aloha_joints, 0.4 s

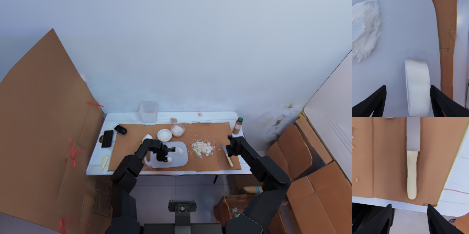R joints -66 44 79 -62 -80 -8 77, 535 -360 92, 0 0 -100, 18 -98 0, 43. L joints 58 -16 -53 45 33 -68 -52, 541 94 53, 3 -35 -94, -100 0 -3, 55. Camera -74 16 1183, 66 1 -75, 0 -100 -1
[1.007, -0.278, -0.931, 0.789, 0.573, -1.189, -0.904, 0.55, -1.151, 0.766, 1.374, -1.089, -1.388, -0.137, 1.342, 0.43]

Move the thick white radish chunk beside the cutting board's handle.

[0.988, -0.270, -0.935, 0.781, 0.577, -1.190, -0.907, 0.53, -1.151, 0.766, 1.374, -1.089, -1.388, -0.137, 1.342, 0.44]
